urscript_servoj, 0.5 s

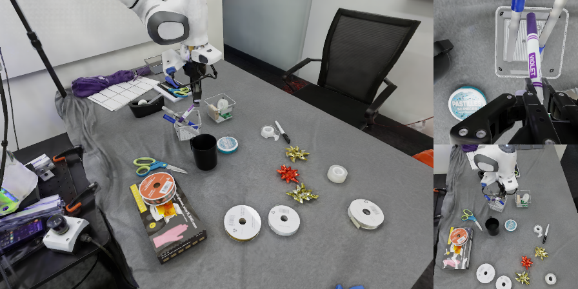R joints 14 30 -21 -107 16 132 8, 618 -48 145, -7 4 -100, 43 90 1, 14. Camera 264 -721 618, 40 62 -67, 82 -57 -5
servoj([0.2522, 0.5317, -0.3682, -1.8716, 0.2796, 2.2978, 0.1464])
rq_move(214)

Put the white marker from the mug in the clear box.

servoj([0.2298, 0.6059, -0.3439, -1.8392, 0.3007, 2.3353, 0.1297])
rq_move(255)
